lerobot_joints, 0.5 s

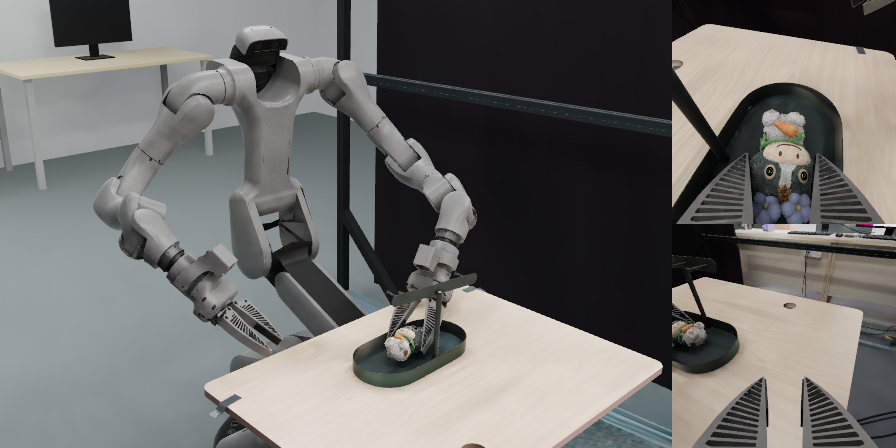R joints -102 -37 31 -112 15 -44 52, 274 -395 123, 73 38 -57, 46 -89 0, 39. L joints 47 22 42 -78 -5 37 -54, 336 -68 35, 20 -68 -70, -95 -30 2, 70. Base. Camera 1350 -1153 849, -71 61 -34, 65 76 0
{"right_j1.pos": -102.3, "right_j2.pos": -37.4, "right_j3.pos": 31.1, "right_j4.pos": -112.2, "right_j5.pos": 15.1, "right_j6.pos": -44.2, "right_j7.pos": 52.1, "right_grip.pos": 32, "left_j1.pos": 47.3, "left_j2.pos": 22.2, "left_j3.pos": 42.3, "left_j4.pos": -78.4, "left_j5.pos": -5.4, "left_j6.pos": 37.3, "left_j7.pos": -53.7, "left_grip.pos": 59, "forward.pos": 0.0, "left.pos": 0.0, "turn_left.pos": 0.0}

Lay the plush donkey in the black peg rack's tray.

{"right_j1.pos": -102.3, "right_j2.pos": -37.4, "right_j3.pos": 31.1, "right_j4.pos": -112.2, "right_j5.pos": 15.1, "right_j6.pos": -44.2, "right_j7.pos": 52.1, "right_grip.pos": 33, "left_j1.pos": 46.3, "left_j2.pos": 20.6, "left_j3.pos": 43.0, "left_j4.pos": -74.1, "left_j5.pos": -4.9, "left_j6.pos": 34.7, "left_j7.pos": -53.2, "left_grip.pos": 50, "forward.pos": -0.1, "left.pos": 0.0, "turn_left.pos": 0.0}
